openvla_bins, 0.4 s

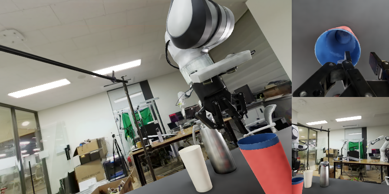R 232 94 371, 44 87 -22, -90 44 -6, 36. Camera 272, -32 -92 21

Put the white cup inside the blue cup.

104 130 164 128 128 128 104
